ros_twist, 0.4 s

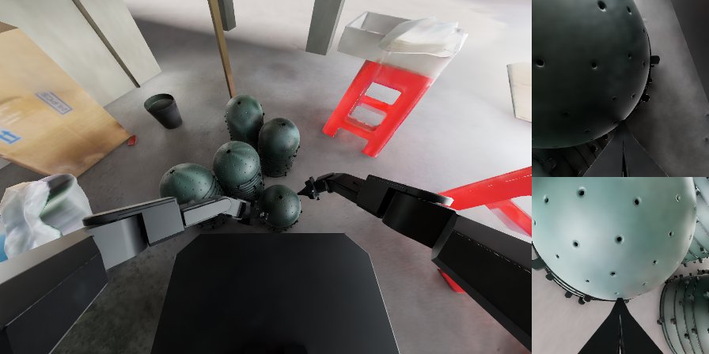R 516 -143 88, -5 77 -63, 73 46 50, 0. L 408 57 87, 7 -52 -85, -94 24 -23, 0. Base. Camera 218 22 771, 50 0 -87, 0 -100 0

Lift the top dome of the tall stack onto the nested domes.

right_twist: {linear: {x: 0.021, y: -0.045, z: -0.001}, angular: {x: 0.03, y: -0.02, z: -0.01}}
right_gripper: {position: 0.000}
left_twist: {linear: {x: -0.015, y: 0.044, z: -0.019}, angular: {x: -0.01, y: -0.01, z: 0.01}}
left_gripper: {position: 0.000}
cmd_vel: {linear: {x: 0.000, y: 0.000}, angular: {z: 0.000}}
